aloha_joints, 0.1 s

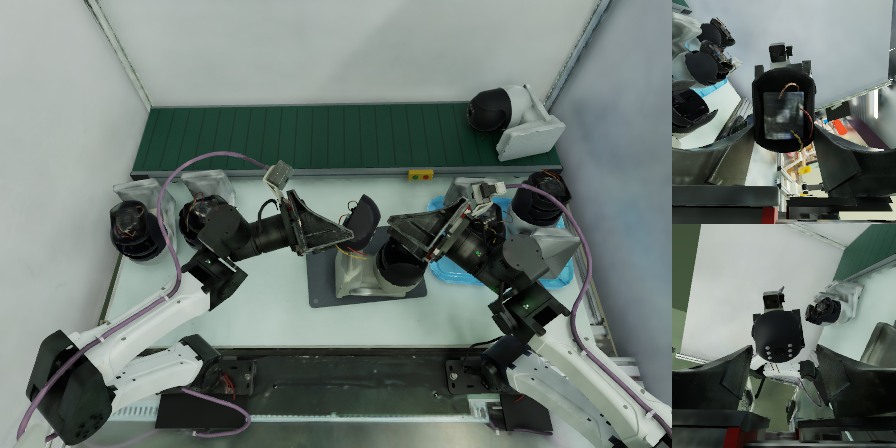R joints 33 36 30 15 -17 75, 186 -80 333, 62 77 15, 33 -9 -94, 85. L joints -38 59 36 32 37 -73, 171 9 331, 25 -96 14, -41 3 91, 73. Camera -175 8 951, 51 2 -86, 1 -100 -2
[-0.664, 1.022, 0.627, 0.564, 0.652, -1.269, 0.85, 0.581, 0.628, 0.518, 0.261, -0.303, 1.307, 0.99]

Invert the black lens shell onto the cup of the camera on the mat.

[-0.657, 1.009, 0.613, 0.605, 0.625, -1.269, 0.37, 0.669, 0.649, 0.467, 0.381, -0.239, 1.254, 1.00]
